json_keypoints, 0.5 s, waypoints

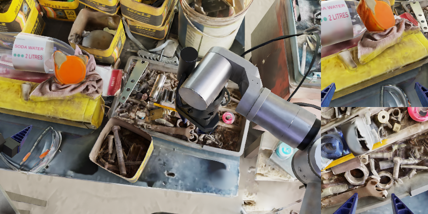R 405 -43 72, 0 0 -100, -54 -84 0, 44. L 344 406 174, 75 -33 -58, -41 -91 -1, 103. Camera 130 13 949, 34 4 -94, 12 -99 0
{"right": {"points": [405.0, -42.9, 192.3, 422.9, -16.2, 72.3, 387.9, -70.3, 72.3]}, "left": {"points": [254.6, 444.9, 243.4, 319.0, 349.3, 173.3, 369.8, 461.8, 175.1]}}

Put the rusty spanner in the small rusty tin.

{"right": {"points": [405.7, -42.8, 160.1, 423.3, -16.3, 40.0, 388.6, -70.1, 40.1]}}
